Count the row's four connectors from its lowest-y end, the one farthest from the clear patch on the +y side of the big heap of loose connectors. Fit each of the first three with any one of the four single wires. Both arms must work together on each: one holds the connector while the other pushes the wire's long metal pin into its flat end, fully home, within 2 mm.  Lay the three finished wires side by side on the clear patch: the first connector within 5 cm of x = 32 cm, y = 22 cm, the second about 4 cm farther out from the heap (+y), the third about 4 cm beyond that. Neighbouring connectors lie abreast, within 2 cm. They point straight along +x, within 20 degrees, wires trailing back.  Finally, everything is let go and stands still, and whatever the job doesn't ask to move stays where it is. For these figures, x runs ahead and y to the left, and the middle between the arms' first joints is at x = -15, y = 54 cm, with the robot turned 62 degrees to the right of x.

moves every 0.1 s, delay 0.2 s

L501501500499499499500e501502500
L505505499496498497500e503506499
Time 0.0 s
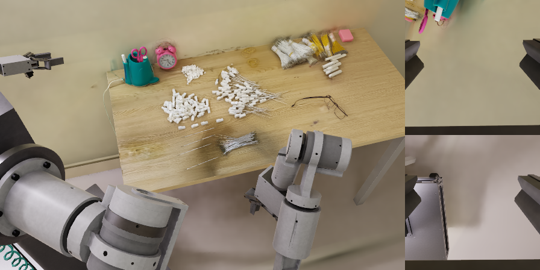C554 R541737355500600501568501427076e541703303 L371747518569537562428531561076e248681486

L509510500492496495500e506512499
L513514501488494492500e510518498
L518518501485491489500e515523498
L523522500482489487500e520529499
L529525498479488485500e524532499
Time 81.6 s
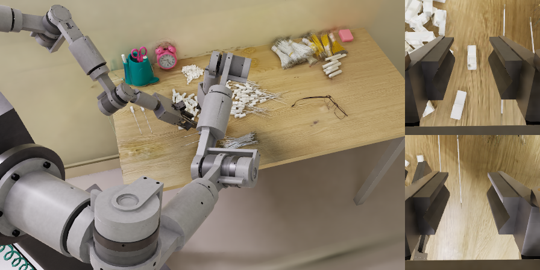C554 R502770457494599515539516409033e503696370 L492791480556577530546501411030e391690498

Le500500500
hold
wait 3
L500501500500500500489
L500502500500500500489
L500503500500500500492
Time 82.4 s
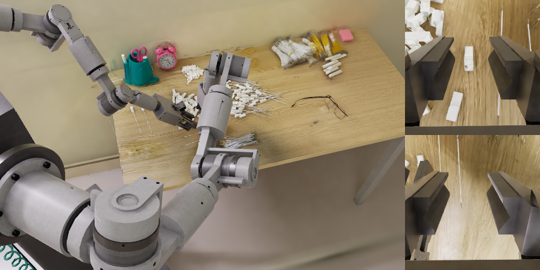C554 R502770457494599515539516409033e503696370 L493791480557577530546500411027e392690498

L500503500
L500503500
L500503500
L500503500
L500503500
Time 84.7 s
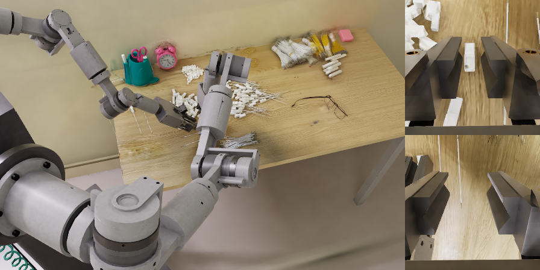C554 R502770457494599515539516409033e503696370 L494796481557576530546500411016e391692495

hold
hold
L500500500500500500484
L500500500500500500484
L500500500500500500492
L500500500500500500494
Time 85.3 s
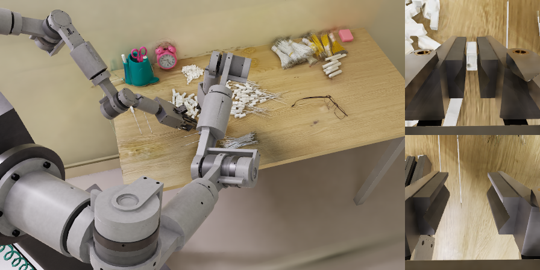C554 R502770457494599515539516409033e503696370 L494797481557577530546500411007e391692496

L500500500500500500494
L500500500500500500494
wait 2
L492483496
L484466492
L491476497
L499493502
hold
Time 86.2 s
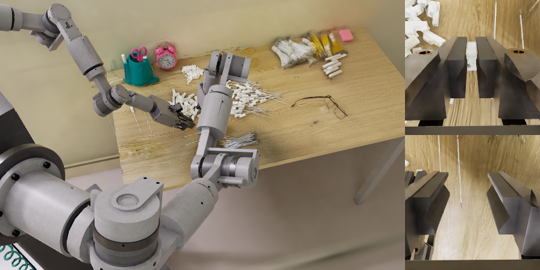C554 R502770457494599515539516409033e503696370 L490788478557577529546500411007e390691499

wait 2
L491504484499501502494e497508494
L472511451497503507494e488526481
L456515429495504511494e481538470
L461512441494502509494e483531474
L482506475497500504494e492514488
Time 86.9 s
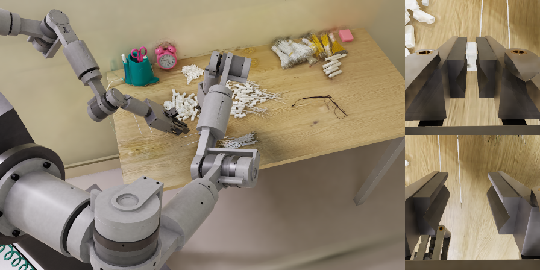C554 R502770457494599515539516409033e503696370 L480792462551582525542501409007e388695496

L496502496
hold
hold
hold
R501507504e497500501
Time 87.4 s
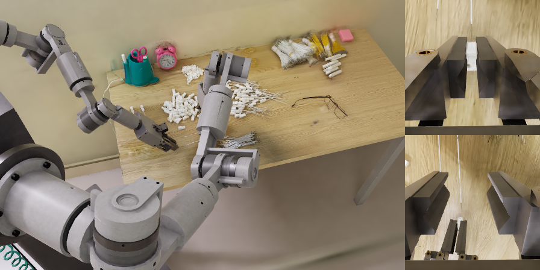C554 R502770457494599515539516409033e502696370 L475793454548585522542500409007e385702490

R501523513503501499500e490501503
R500540520505501498500e483504503
R497551518504500498500e478503505
R493548513504499497500e479502505
R492532507502498498500e486502502
R496513502e494500502
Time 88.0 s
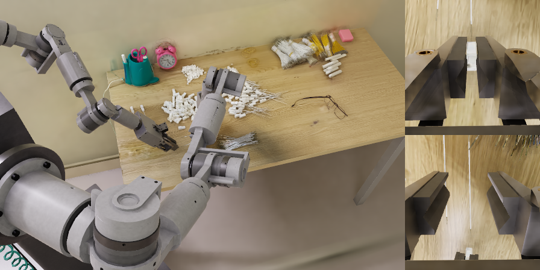C554 R502790465498598522540521411033e496696372 L475793454548585522542500409007e385702490

R499502500
hold
hold
hold
hold
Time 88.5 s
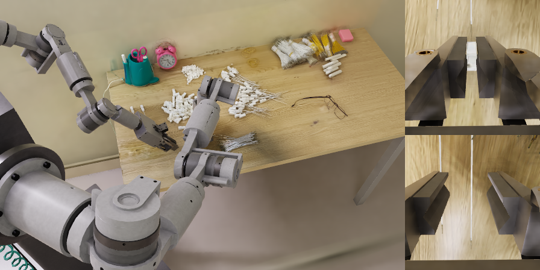C554 R500794465497598522541521411033e493697372 L475793454548585522542500409007e385702490

R500500500501500500485
R500501500500500500485 L502500500
R499502499500500500490 L502501501
L502501502
R499501500 L502501500
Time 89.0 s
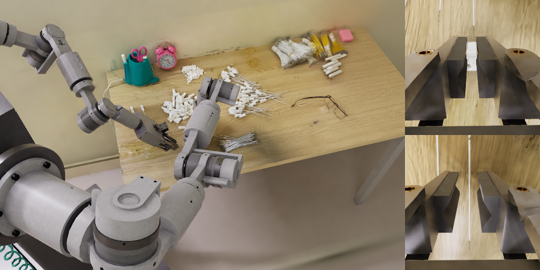C554 R500795465498598522541521411016e493697372 L475793456548585523542501409007e385702490

L502501500
R499501499 L502501501
R499501499 L502500501
R499502500 L502500500
R499501500 L503501500
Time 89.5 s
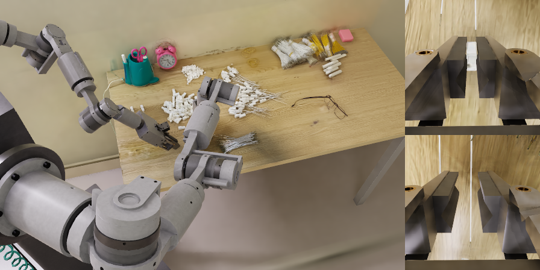C554 R500794465498597523541522411016e493698371 L476794456548585523542501409008e385701490

R499501499 L503501500
L502501500
R499502499 L502501501
R499501500 L502500501
R499501500 L502500501
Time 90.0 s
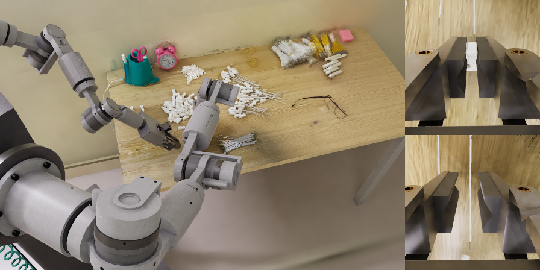C554 R500795465498597523541522411016e493698371 L478794456548585523542501409008e386701489

hold
R499501500 L501501500
R498501500 L500502499
R498502500 Le503496502
R498502499 L500501500e503496502
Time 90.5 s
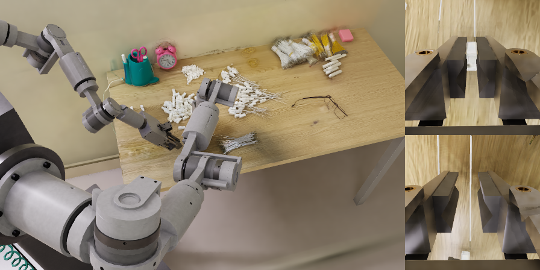C554 R499795465498597523541522411016e492698371 L478794457548585523542501409008e386701489

R498501499 L501501501
R498502499 L500502500
R499501500
R499501500
R500502500
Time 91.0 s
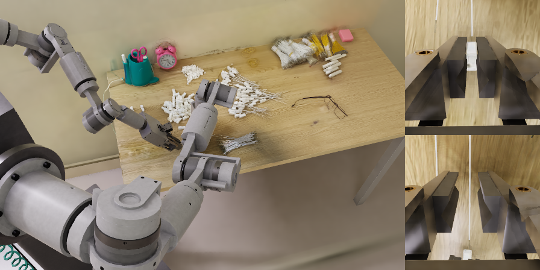C554 R498796465498597523541522411016e492699371 L479795456548585523542501409007e387700489

R500502501
R500502501
R499502501
hold
R500500500
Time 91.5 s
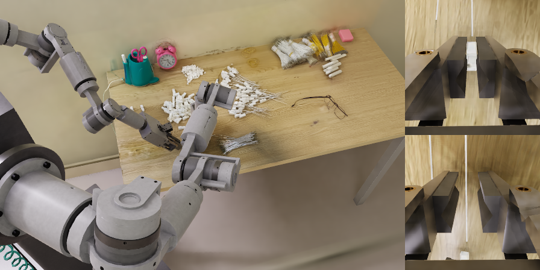C554 R498798464497598522541521411017e492699371 L479795456548585523542501409007e387700489

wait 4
L499501499
L499502499
L499502499
L499503499
L500503500
L500503499
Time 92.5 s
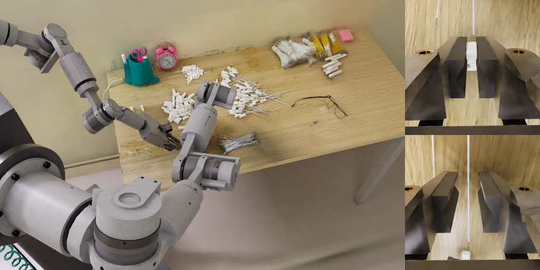C554 R498797464498597522541521411017e492699371 L478796456548585523542501409007e387700489

L500502499
L499501500
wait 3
L500502499
L500503499
L499502500
